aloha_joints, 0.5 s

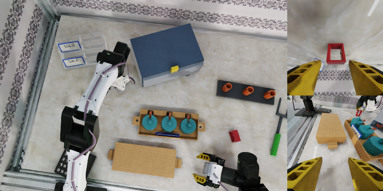R joints 15 66 10 3 -54 -52, 162 -125 51, 14 86 -48, 99 -12 8, 58. L joints -11 137 117 -76 -29 79, 446 306 52, -1 50 -87, -100 1 2, 61. Camera 188 83 946, 24 3 -97, 13 -99 0
[-0.188, 2.391, 2.036, -1.325, -0.498, 1.379, 0.66, 0.265, 1.147, 0.171, 0.046, -0.936, -0.905, 0.62]

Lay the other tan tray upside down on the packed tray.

[-0.197, 2.395, 1.975, -1.262, -0.493, 1.359, 0.66, 0.265, 1.147, 0.171, 0.046, -0.936, -0.905, 0.61]
